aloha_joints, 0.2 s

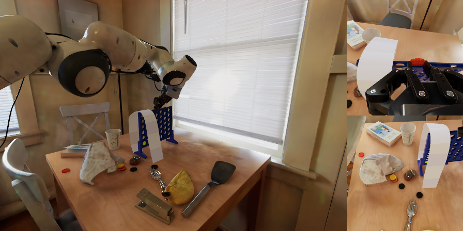R joints -8 60 27 -47 23 109 84, 796 233 261, 2 71 -70, 100 5 8, 30. Camera 174 -503 434, 70 68 -23, 70 -71 0
[-0.137, 1.041, 0.469, -0.826, 0.396, 1.903, 1.462, 0.35]

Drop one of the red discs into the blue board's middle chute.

[-0.132, 1.045, 0.466, -0.814, 0.392, 1.890, 1.470, 0.50]
